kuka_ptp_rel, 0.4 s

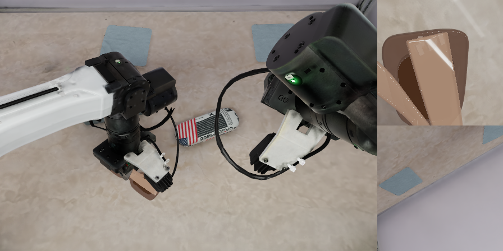R joints 62 87 106 -78 32 -102, 239 -153 343, 67 11 -73, 28 87 40, 42. L joints -51 123 103 -83 10 81, 207 101 93, -28 6 -96, -72 64 25, 21. Camera 1 -11 701, 45 -2 -89, -2 -100 1

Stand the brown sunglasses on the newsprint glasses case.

R: PTP_REL {A1 6.28, A2 0.25, A3 -10.97, A4 18.39, A5 -3.19, A6 4.02}
R: GRIP(28.1)
L: PTP_REL {A1 7.10, A2 -0.30, A3 3.96, A4 -1.82, A5 12.56, A6 -16.33}
L: GRIP(17.3)
